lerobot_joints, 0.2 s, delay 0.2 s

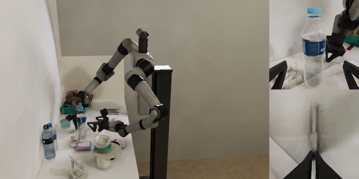R joints -37 23 -64 -69 38 46 -7, 495 -96 15, 19 18 -97, 74 -67 2, 6. L joints 31 55 -26 -119 11 -33 2, 369 75 150, 81 -59 3, -59 -81 -1, 89. Torso joints 707. Base. Camera 281 1641 935, -11 -93 -34, -99 12 0
{"right_j1.pos": -36.8, "right_j2.pos": 22.6, "right_j3.pos": -64.4, "right_j4.pos": -69.1, "right_j5.pos": 37.8, "right_j6.pos": 45.6, "right_j7.pos": -7.0, "right_grip.pos": 6, "left_j1.pos": 31.1, "left_j2.pos": 54.8, "left_j3.pos": -26.1, "left_j4.pos": -119.4, "left_j5.pos": 11.0, "left_j6.pos": -32.8, "left_j7.pos": 2.1, "left_grip.pos": 99, "t1.pos": 706.9, "forward.pos": 0.0, "left.pos": 0.0, "turn_left.pos": 0.0}

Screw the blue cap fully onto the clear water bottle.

{"right_j1.pos": -35.4, "right_j2.pos": 22.9, "right_j3.pos": -62.8, "right_j4.pos": -70.5, "right_j5.pos": 38.3, "right_j6.pos": 46.7, "right_j7.pos": -5.5, "right_grip.pos": 21, "left_j1.pos": 31.1, "left_j2.pos": 54.8, "left_j3.pos": -26.1, "left_j4.pos": -119.4, "left_j5.pos": 11.0, "left_j6.pos": -32.8, "left_j7.pos": 2.1, "left_grip.pos": 100, "t1.pos": 706.9, "forward.pos": 0.0, "left.pos": 0.0, "turn_left.pos": 0.0}
